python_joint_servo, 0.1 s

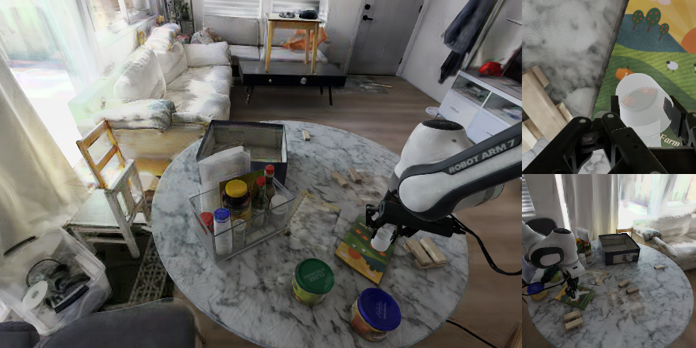R joints 3 17 -15 -135 9 151 39, 489 -111 54, -4 0 -100, 85 53 -3, 46. Camera 380 449 609, 58 -51 -63, -62 -78 6
arm.servo_j([0.058, 0.300, -0.259, -2.363, 0.153, 2.643, 0.683])
arm.gripper.move(0.046)

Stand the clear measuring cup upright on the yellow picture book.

arm.servo_j([0.076, 0.261, -0.257, -2.422, 0.161, 2.696, 0.716])
arm.gripper.move(0.007)
